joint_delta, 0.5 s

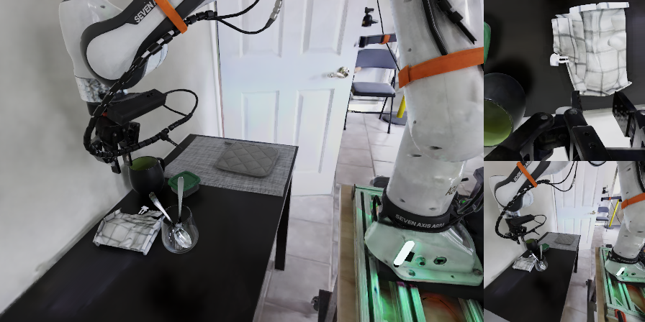R joints -13 23 23 -105 -11 130 20, 646 87 208, 5 2 -100, 10 99 3, 30. Camera 190 518 552, 28 -80 -53, -95 -31 -3

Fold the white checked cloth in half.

R514517487525471484529500
